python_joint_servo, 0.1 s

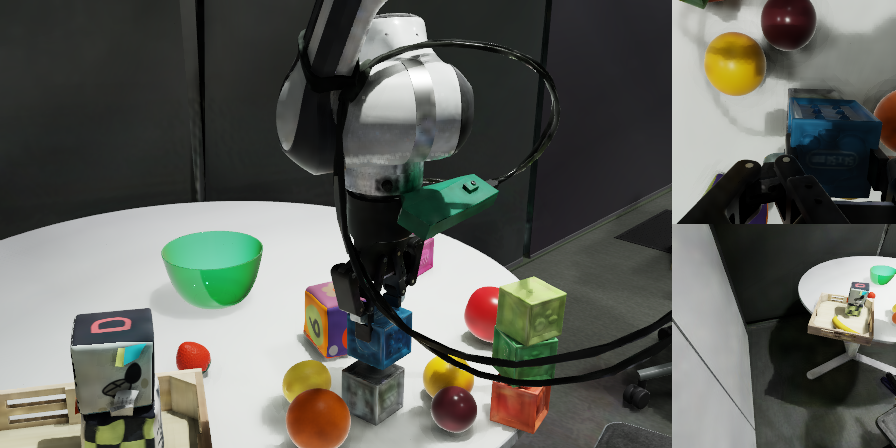R joints -8 23 -21 -132 18 153 -34, 450 -272 117, -1 -1 -100, 18 98 -1, 48. Camera 56 496 568, 47 -81 -36, -86 -51 0
arm.servo_j([-0.144, 0.398, -0.368, -2.298, 0.315, 2.668, -0.586])
arm.gripper.move(0.048)

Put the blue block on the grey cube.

arm.servo_j([-0.172, 0.441, -0.335, -2.267, 0.353, 2.681, -0.616])
arm.gripper.move(0.009)
